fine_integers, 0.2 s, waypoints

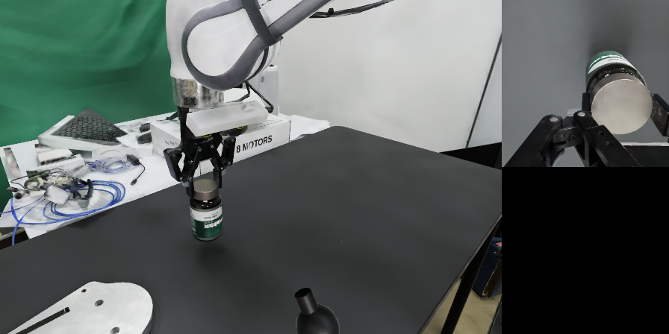R 646 294 152, -1 1 -100, 13 99 1, 54. Camera 198 621 463, 63 -64 -44, -72 -70 0
64592,29447,15168,-2003,-31281,-99,5431

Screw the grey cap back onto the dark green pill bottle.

63926,32790,15401,-2048,-31299,-85,1400
